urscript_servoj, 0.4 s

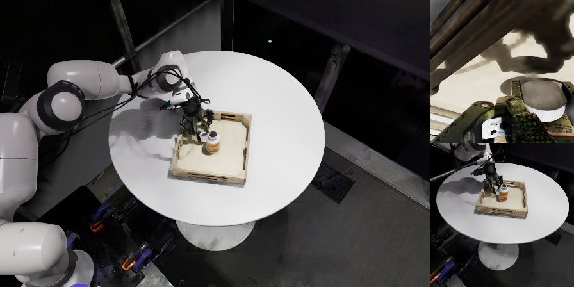R joints 45 64 -40 -76 4 109 117, 657 51 33, -15 -63 -77, 97 -22 -1, 39. Camera 198 -454 1017, 40 38 -84, 69 -72 0
servoj([0.7795, 1.1233, -0.7058, -1.3307, 0.0665, 1.9012, 2.0352])
rq_move(140)

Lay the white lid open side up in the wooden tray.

servoj([0.7740, 1.1602, -0.7114, -1.2971, 0.0568, 1.9140, 2.0449])
rq_move(255)
